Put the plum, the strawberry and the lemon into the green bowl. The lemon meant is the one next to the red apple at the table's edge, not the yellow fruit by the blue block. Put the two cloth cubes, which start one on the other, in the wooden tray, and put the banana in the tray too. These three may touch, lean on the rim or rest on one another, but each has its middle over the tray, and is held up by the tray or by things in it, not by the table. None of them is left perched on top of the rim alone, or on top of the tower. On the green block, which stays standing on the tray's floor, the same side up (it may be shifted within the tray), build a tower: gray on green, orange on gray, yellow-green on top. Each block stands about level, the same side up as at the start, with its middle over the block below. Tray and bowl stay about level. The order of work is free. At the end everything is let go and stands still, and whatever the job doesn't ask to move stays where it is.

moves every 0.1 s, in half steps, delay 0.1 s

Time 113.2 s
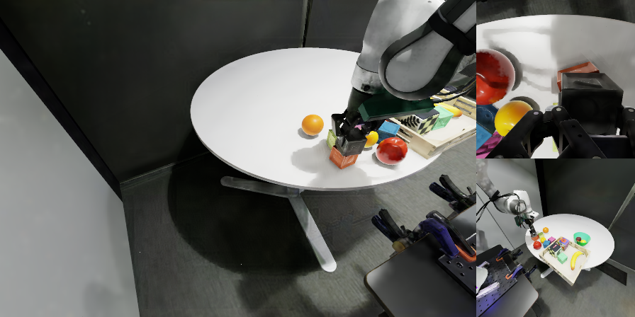C545 R571612370500600501401500490048e616459309

R502498499497500499460
hold
hold
hold
hold
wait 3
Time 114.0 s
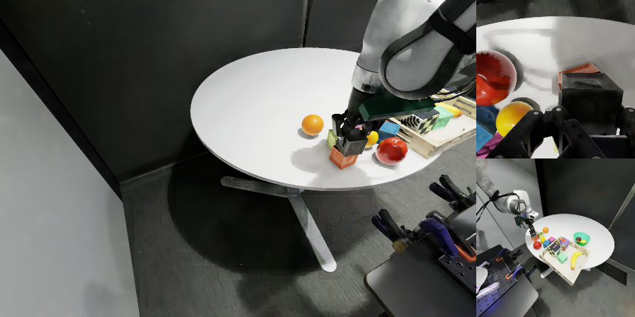C545 R571612370501600500401501490048e616459309

R496500502
R496484502
R495470503
R501450502501502502490
R506434504501504502490
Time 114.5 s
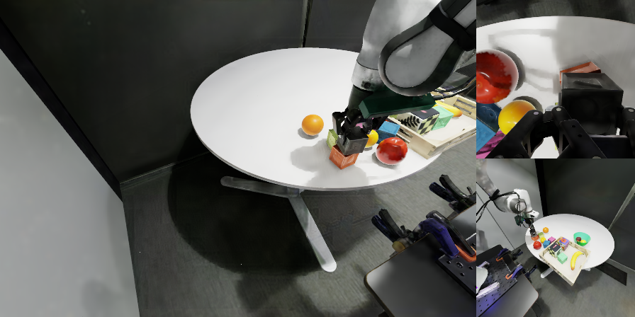C545 R571610370501600499400501491048e618458307

R528430509501514502490
R547430516501522502490
R567442522501530502490
R583454523501536502490
R579468519503536501490
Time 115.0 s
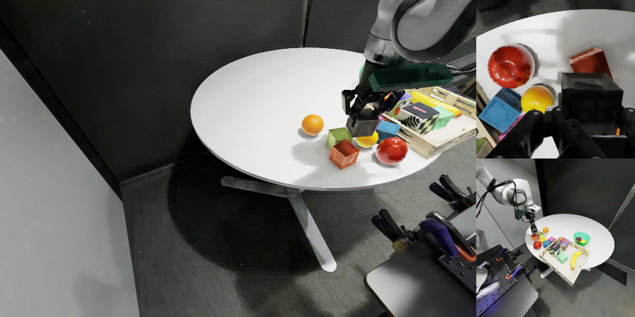C545 R579598376501600499400501504048e623454301

R582476520503540501490
R582482520500542500490
R572486518500538500490
R575490520501540502490
R577492524501542502490
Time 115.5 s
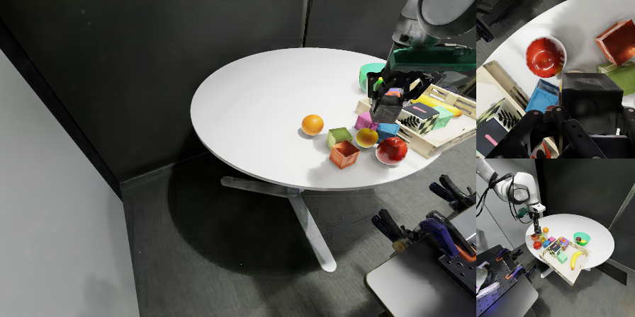C545 R595594381501600500404501527048e628452298

R571494520501538502490
R574496523500540500490
R576498527502542499490
R567500526502538499490
R571502531502538499490
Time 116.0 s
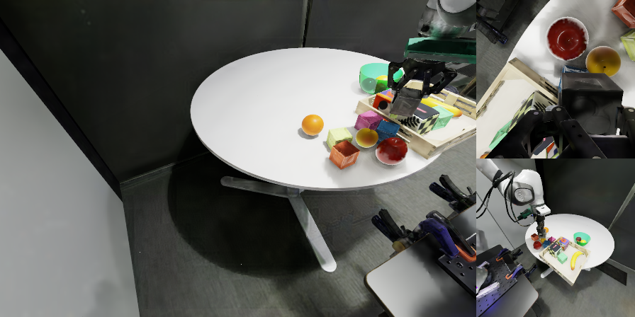C545 R610593386501600500413501550048e631452299

R576502536500540500490
R569504534500538500490
R573510539500540500490
R574516541500542500490
R567520540500538500490
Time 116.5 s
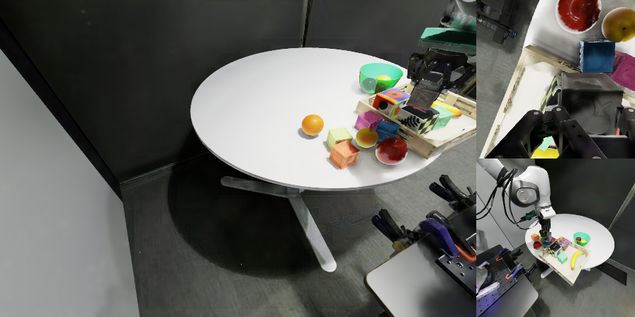C545 R624592391500600500428500569048e634453300

R570526543500540500490
R574528545500540500490
R568528543499538498490
R574532545499538498490
R577538548499540498490
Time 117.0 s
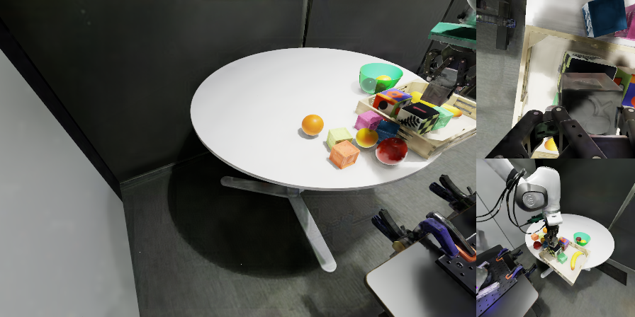C545 R638594397500600500445500584048e636455306

R572538546499538498490
R571544544499538498490
R563548541501534497490
R555548539501530497490
R539540533501522497490
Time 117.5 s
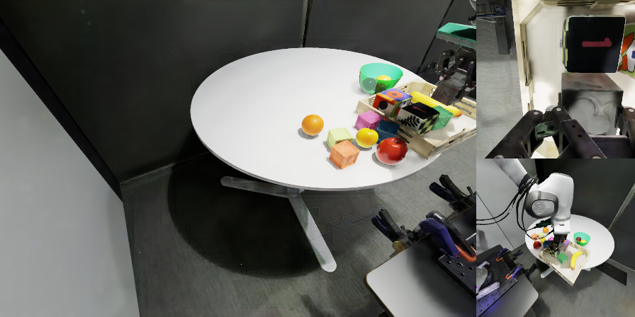C545 R651599402499600499465501594048e637458313

R529542531503516497490
R521542526504512498490
R517542523504510498490
R516540521503508497490
R514538520503506497490
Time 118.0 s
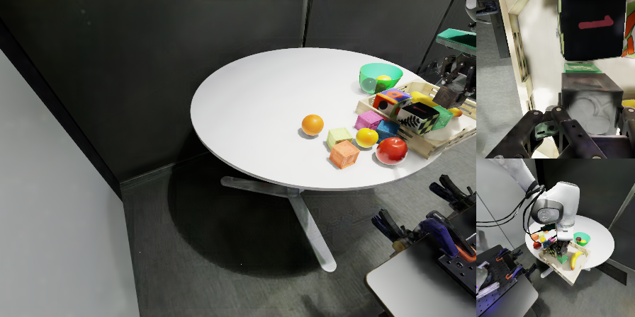C545 R654604404499600498471502596048e637461318

R509536520505504496490
R507532519505504497490
R505530515505504497490
R503528516
R502526514
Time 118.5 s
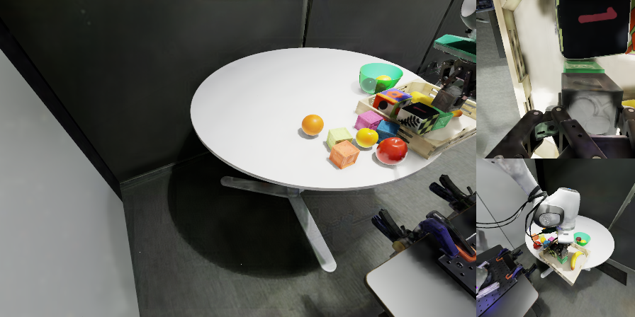C545 R655607404500600498473502596048e637463321

R502524514
R502522514
R502520514
R502518514
R502516514
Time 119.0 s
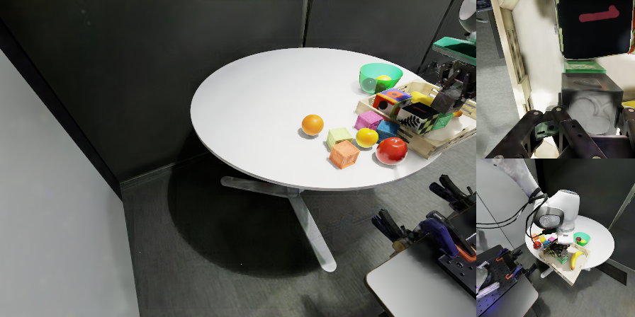C545 R655608404500600498473502596048e637463322

R502516514
R501514513
R502510508
R500506504
hold
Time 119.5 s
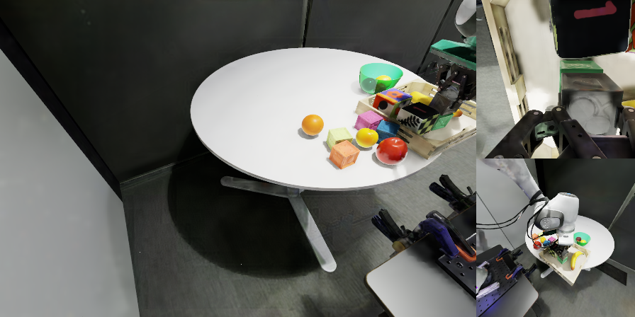C545 R655610406500600500473500596048e637464323

hold
hold
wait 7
R499496498500500500527
R501496497500500500527
R499496498500500500527
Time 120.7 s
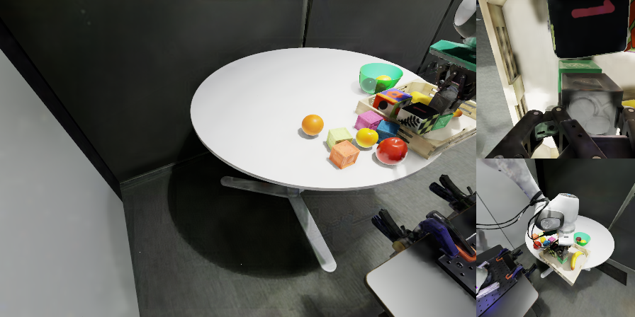C545 R655611407500600500474500596055e637465324

R499496498500500500520
R501498497500500500511
hold
R500500496
R500500496
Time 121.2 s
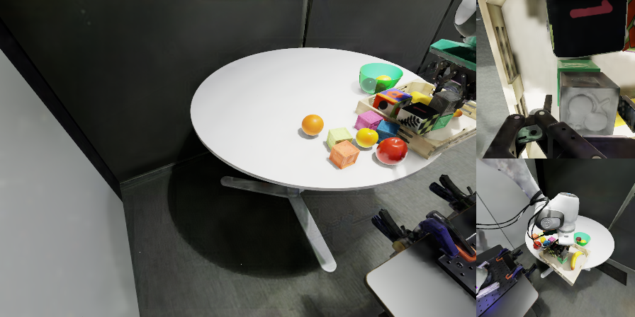C545 R655610407500600500474500596075e637464323

R500500496
R500500496
R500500496
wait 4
R500486500
R500472500
R489454496498492501500
R479442488497486499500
R459442477497474499511
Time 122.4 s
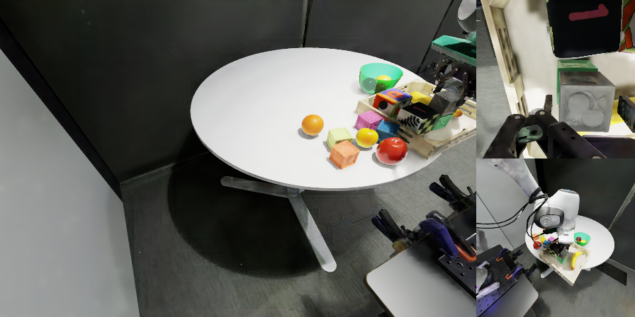C545 R654606407500600501472499596075e637462320

R438446467497464499511
R422460459497454499508
R413472454499448498500
R434484462499458498500
R435490464500458500500
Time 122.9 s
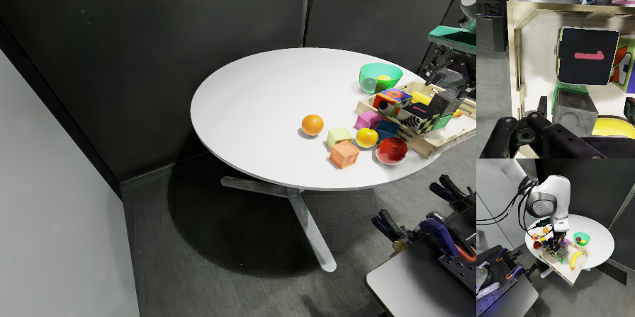C545 R641598401500600500451500587086e635457312

R434494467500454500500
R450496477500462500500
R440498475502458499500
R433500474502454499500
R447502480502462499500
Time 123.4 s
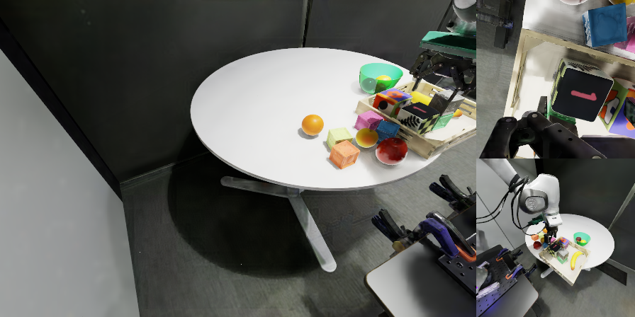C545 R629597395500600499432501573086e634455307

R439504477504458498500
R435506477504454498500
R448504482504462498500
R438506480504458500500
R433508478504454500500
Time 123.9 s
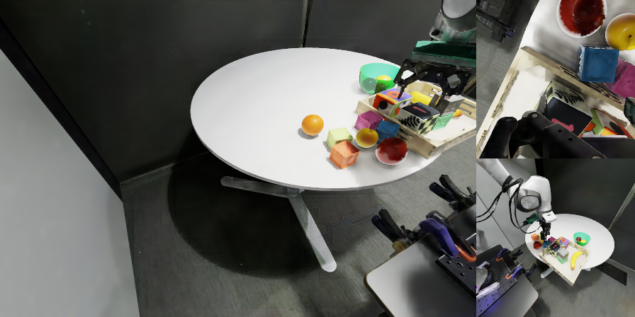C545 R617598390500600498417501556086e631454305

R447506485504462500500
R439508482502458499500
R431510479502454499500
R445510486504462500500
R437512483504458500500
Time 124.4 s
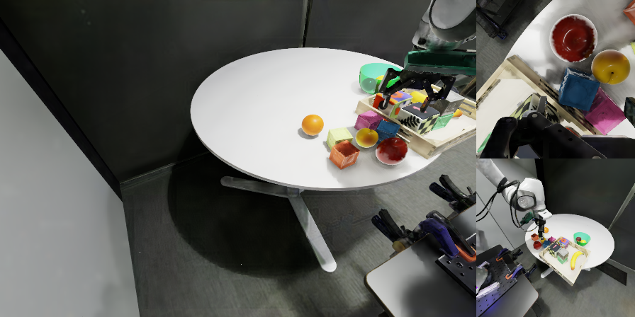C545 R605600384500600498406501534086e629454304

R431516479504454500500
R445514486503462501500
R435518484503460501500
R428522482503454501500
R442522489503462501500
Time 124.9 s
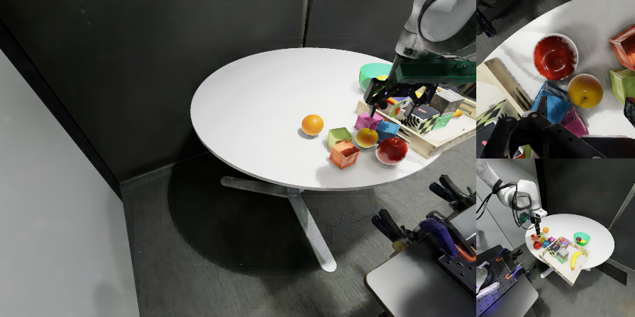C545 R594601379500600499401500512086e626454303

R432526487502458499500
R430530486502456499500
R439528491503462501500
R437530492503464501500
R441530496503464501500
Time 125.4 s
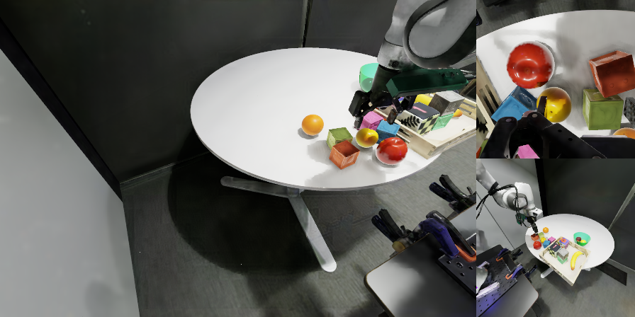C545 R583604374501600499401500489086e623455304

R445530499501466502500
R448528502501470502500
R460524509501478502500
R464524512503482501500
R468524512503484501500
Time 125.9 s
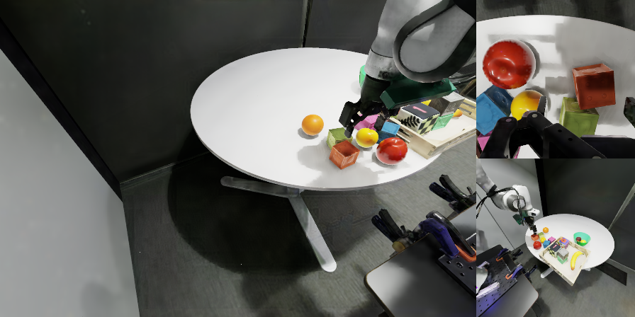C545 R576606370500600500403500475086e621456305

R468524512501484502500
R468524512501484502500
R466524513501484502500
R466524513501486502500
R468522512501486502500
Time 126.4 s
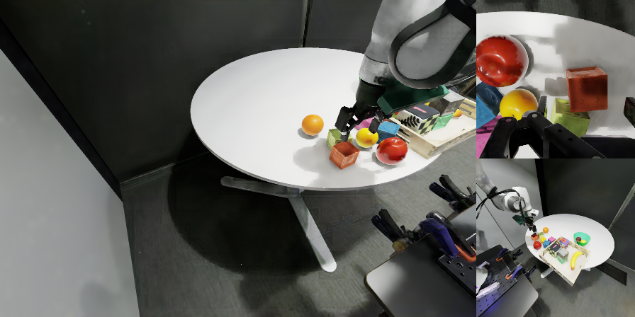C545 R573608369500600500405500469086e620457307

R474520514501488502500
R479516516503492501500
R482514517503494501500
R484514518503494501500
R484514518
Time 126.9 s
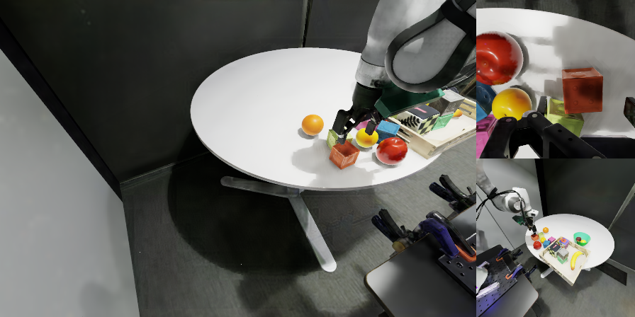C545 R572609369500600500406500466086e618458308

R487512515
R492510512
R497506508
R500502504
hold
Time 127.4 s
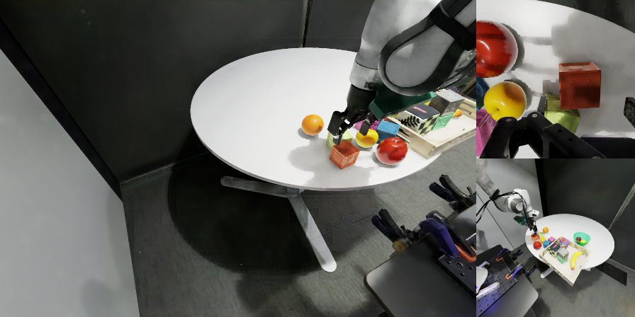C545 R570611371500600500406500465086e617459310

R502496499
R504496498
R504496498
R504496498
R501496497
R501496497
R501496497
R501496497
R501516497500494500500
R501534497500486500500
R501552497500488500500
R503562497497492499500
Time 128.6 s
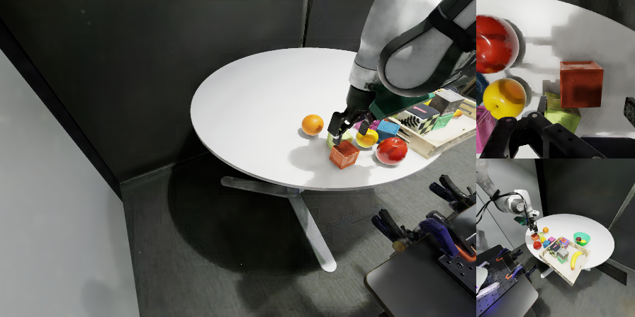C545 R570613371500600501408500460086e616460311

R501564497
R500556500
R495542504
R494534507
R493530508
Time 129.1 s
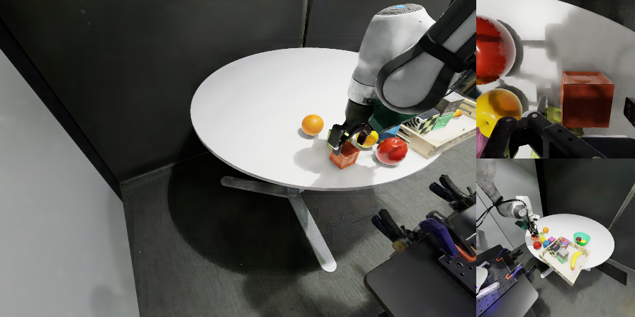C545 R571620370500600500409500459086e614464316

R494530507
R494532507
R494534507
R494530507
R494526507
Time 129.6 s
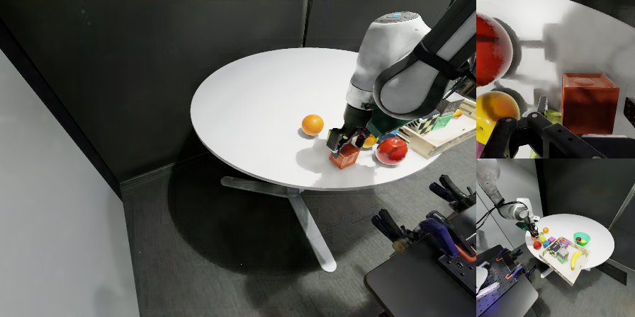C545 R571624370500600500409500458086e613466318

R494520507
R494516505
R495514504
R495512504
R497512503
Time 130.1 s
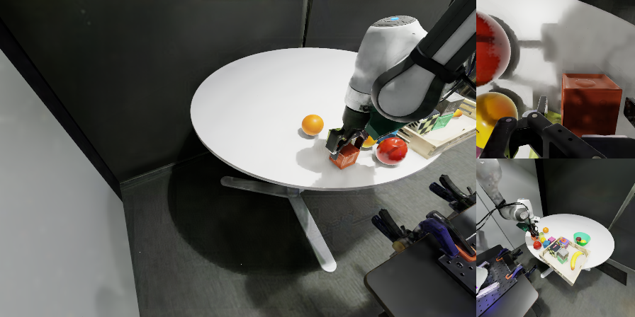C545 R571625371500600500409500458086e612467319

R497510503
R498506501
hold
hold
hold
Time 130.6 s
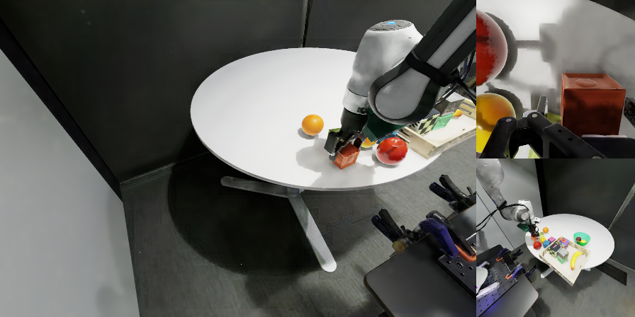C545 R570626371500600500409500459086e611468320

hold
hold
hold
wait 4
R502496499500500500460
R502496499500500500460
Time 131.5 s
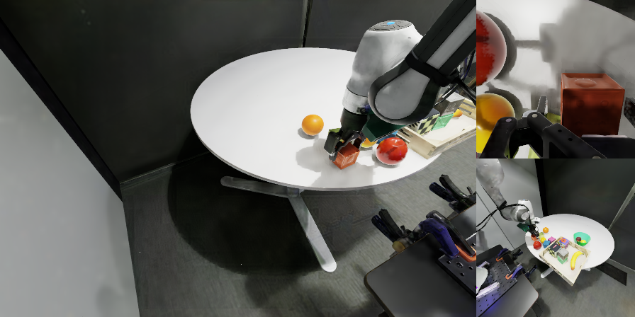C545 R570626371500600500409500459083e611468320

R502496499500500500460
R502496499500500500460
R502496499500500500460
R502498499500500500460
R501500497500500500460
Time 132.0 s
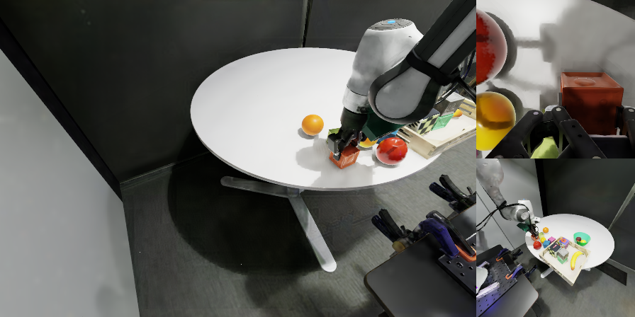C545 R570626371500600500409500459048e611468320

R503502497500500500460
R503502497500500500460
hold
hold
hold
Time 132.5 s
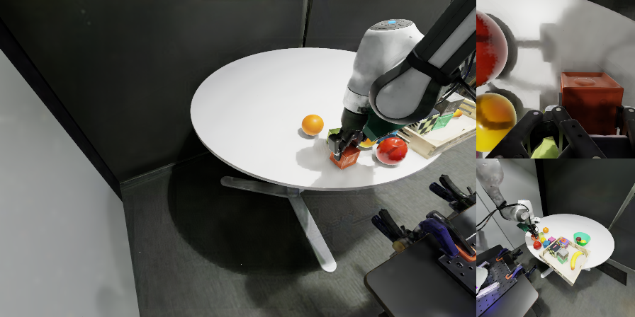C545 R570626371500600500409500459048e612467320

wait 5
R500484500
R500468500
R500444500
R501422497
R513412499
R522408499
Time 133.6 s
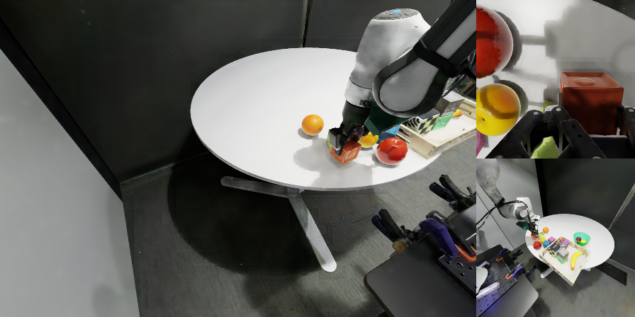C545 R570619372500600502409501459048e614463315

R550408508
R574410517496502500490
R588422523494502501490
R590434524494502501490
R585444522495502503490
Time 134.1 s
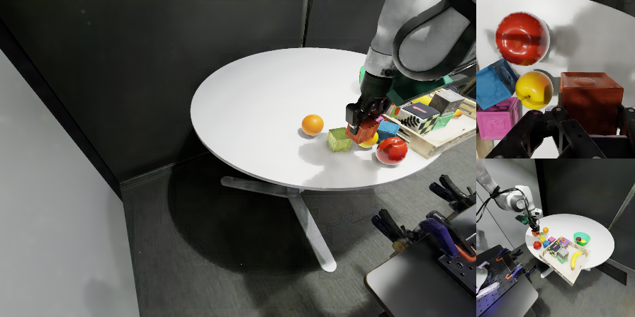C545 R582604378501600502408502462048e622456306

R560462512
R561466514
R565470516495500503490
R574468523495502503490
R562472520
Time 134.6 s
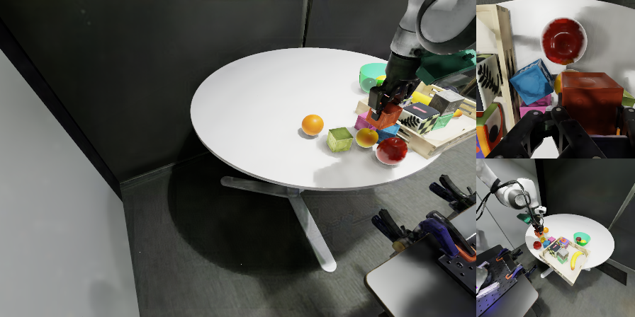C545 R596598382501600502407502464048e628454302

R563472522
R565474523496500502490
R574472528495502503490
R559476523
R562476529
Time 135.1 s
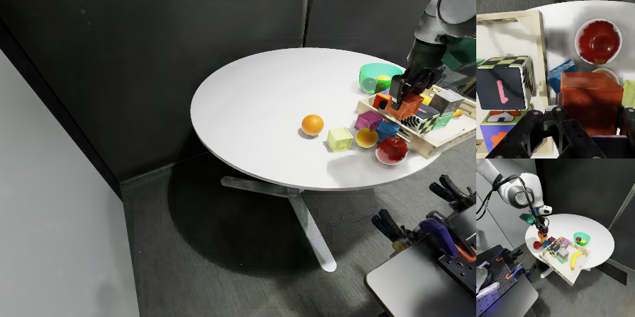C545 R610595387502600502406502467048e632453300

R563478533495500504490
R573476539
R557480533
R561482536495500503490
R563484537495502503490
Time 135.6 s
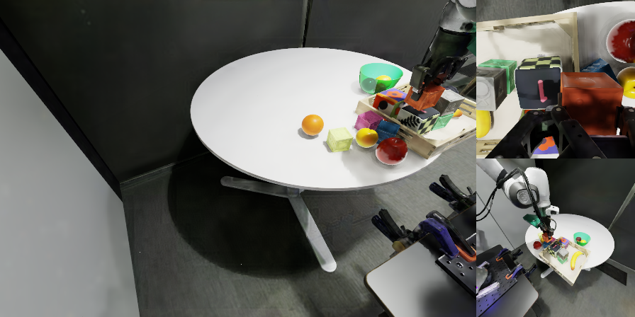C545 R624592392502600502405502469048e635452300

R572486542
R559490537
R562496540495500504490
R564500543495500504490
R574502550495500504490
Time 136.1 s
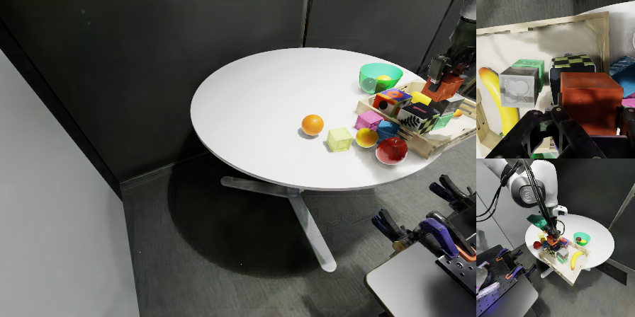C545 R637589397502600503404503472048e637453301

R559504543495500504490
R559508543494500505490
R554512541494500505490
R550514541494500505490
R539514537495498504490
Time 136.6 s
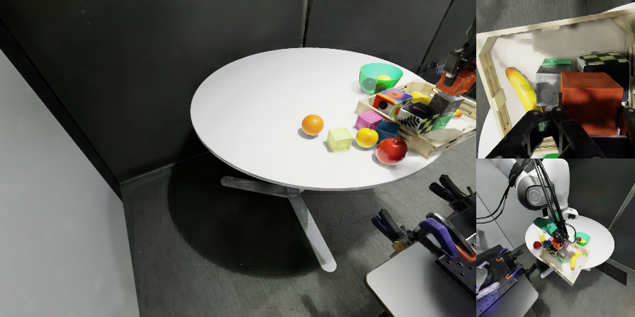C545 R650590402502600502403503474048e639454305

R528520531495498504490
R520524528496498506490
R516526526496498506490
R514524525496498506490
R509524524498496505490
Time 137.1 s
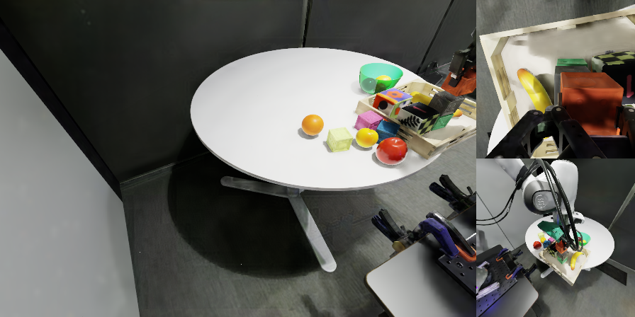C545 R655592404502600501403502475048e640456309

R504524522498496505490
R499522522
R499522522
R499520522
R499518522
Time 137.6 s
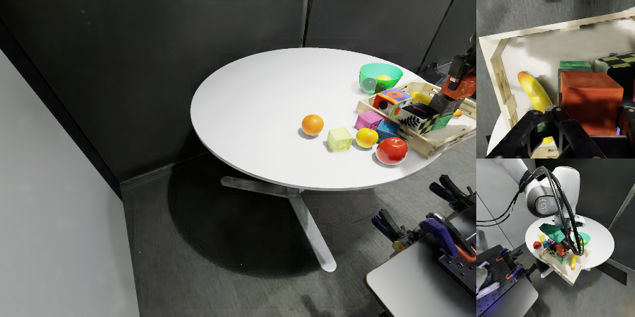C545 R655595404502600500403502475048e641457312

R499516522
R499514522
R497510523
R497510523
R497508521
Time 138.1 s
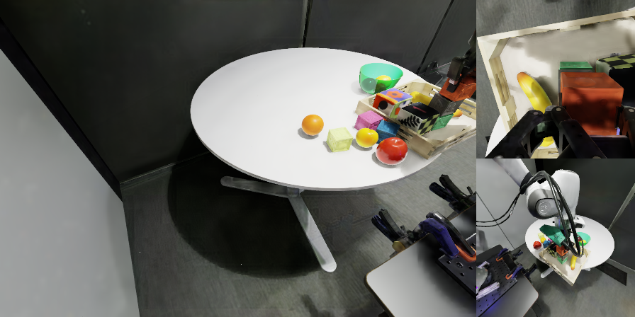C545 R655596404502600500403502475048e641458313

R498508521
R499508518
R500506513
R497504508
R495502503
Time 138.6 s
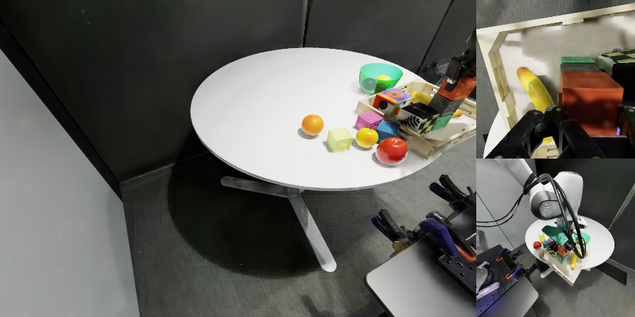C545 R656598407500600500404500474048e641459315

R496498500
R498496496
R500496496
R500496496
R500496496
R500496496
R500496496
R500496496
R498496496
R498496496500500500527
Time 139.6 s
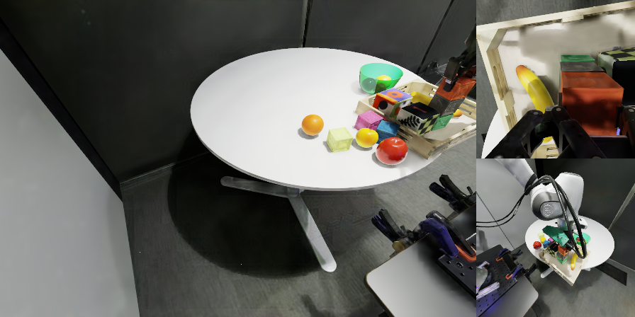C545 R655598407500600500404500473048e641459315

R498496496500500500527
R497498495500500500527
R499498494500500500520
R499500494499500498512
R499502494
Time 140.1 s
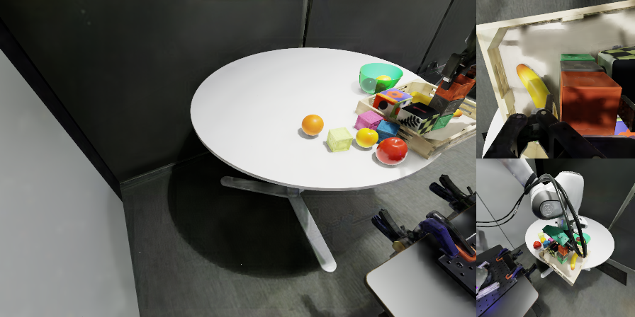C545 R655597407500600501404500473075e641459315

R499502494
R498502496
hold
hold
hold
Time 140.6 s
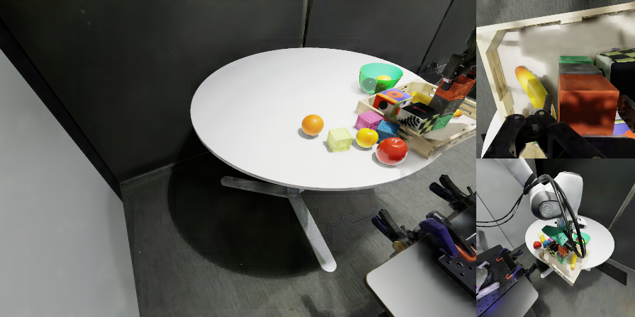C545 R655597406500600500404500473075e641459315

hold
hold
hold
hold
R503486501
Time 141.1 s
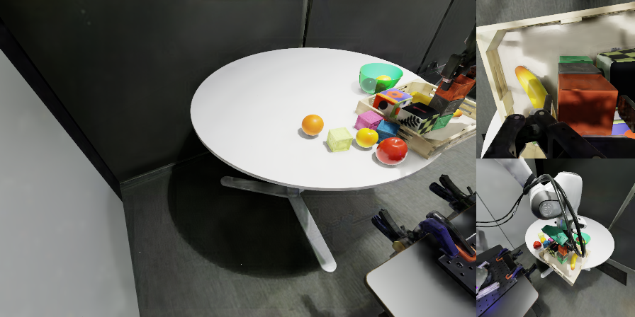C545 R655597406501600500404501473075e641459314

R503472501
R497452499500498500500
R494436496498496501500
R474438492498486501510
R457446489498478501510
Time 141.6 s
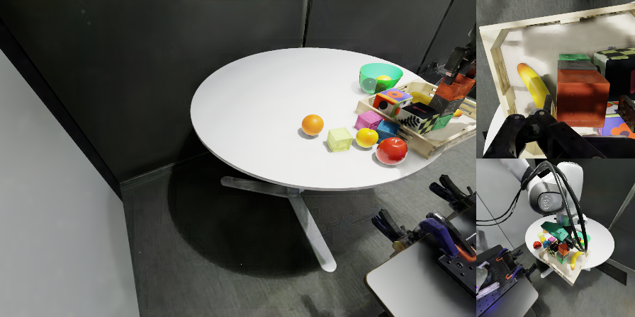C545 R654590406501600500404501472078e640457310

R432466485500466500507
R416484479499456503500
R431496479499464503500
R430506477498460501500
R428512478498458501500
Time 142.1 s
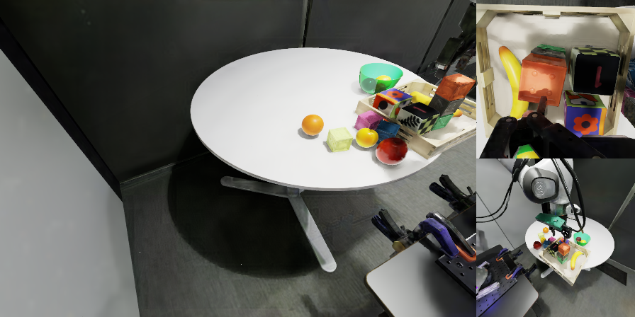C545 R640586404501600500411501454085e638454305

R440510484500462500500
R432514485501460502500
R428518487503456501500
R439516491503462503500
R432522492503460503500
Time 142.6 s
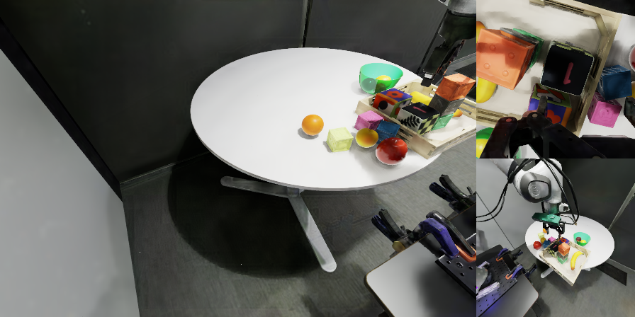C545 R627588399501600498425500434085e635454304

R427524490503458503500
R438524493503462503500
R431528494503460503500
R425534495503456501500
R434534500503462501500
